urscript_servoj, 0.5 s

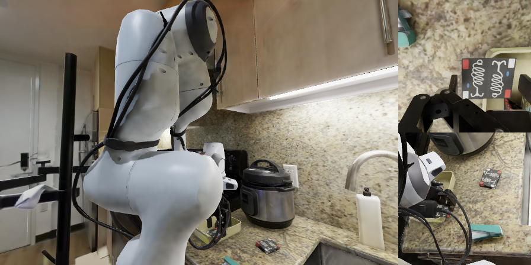R joints 33 -1 -1 -160 1 160 32, 326 203 55, 0 1 -100, 2 100 1, 74. Camera -100 -287 404, 59 80 6, 81 -59 -4
servoj([0.5716, -0.0172, -0.0209, -2.7877, 0.0183, 2.7984, 0.5614])
rq_move(16)

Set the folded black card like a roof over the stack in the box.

servoj([0.5689, -0.0301, -0.0203, -2.7676, -0.0016, 2.7575, 0.5867])
rq_move(102)
